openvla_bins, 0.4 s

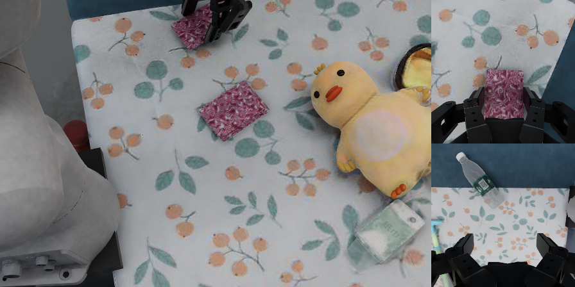R 233 363 335, 2 39 92, -98 21 -7, 85. L -23 -191 891, -30 58 76, -59 -74 33, 52. Camera 769, -1 -39 -92

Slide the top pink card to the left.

128 128 128 128 128 128 255 127 126 132 128 128 128 128
